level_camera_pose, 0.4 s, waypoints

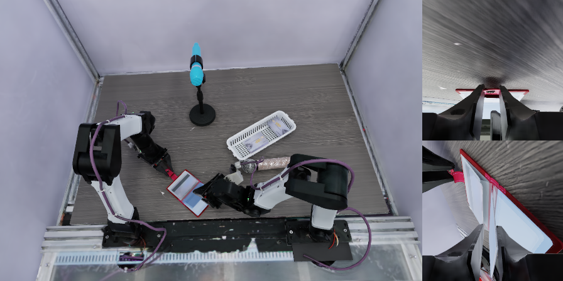R -91 926 334, -63 57 53, 45 82 -34, 14. L -213 939 425, 25 94 -22, 66 0 75, 19. Camera 953, -4 86 51, 100 5 0
R477732333437557553545582466014 L447735356525594478566500575019

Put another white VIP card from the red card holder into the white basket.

R477727333452579539562562452014 L447735356525594478566500575000
